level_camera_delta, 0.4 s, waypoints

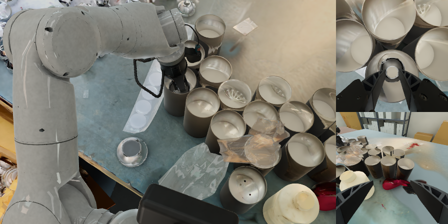R 487 743 89, 0 58 81, 100 -1 1, 89. L 33 853 507, 18 98 5, 30 0 -96, 37. Camera 989, 0 90 44, 100 0 0

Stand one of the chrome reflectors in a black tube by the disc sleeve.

L500505501500500500495
